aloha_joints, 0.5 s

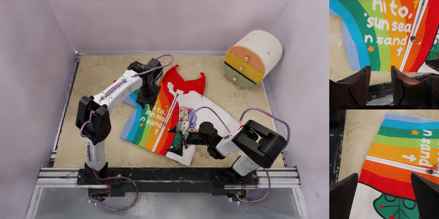R joints 45 90 10 66 -37 -8, 155 -8 77, 11 97 -21, 99 -12 -2, 85. L joints -34 111 100 -71 0 -16, 300 92 139, 10 -7 -99, -30 -95 4, 35. Camera -148 16 971, 46 0 -89, 0 -100 0
[-0.597, 1.936, 1.740, -1.234, 0.001, -0.287, 0.39, 0.793, 1.578, 0.181, 1.149, -0.653, -0.138, 0.96]

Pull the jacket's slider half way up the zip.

[-0.565, 1.925, 1.717, -1.196, 0.007, -0.255, 0.40, 0.794, 1.519, 0.183, 1.242, -0.663, -0.136, 0.97]
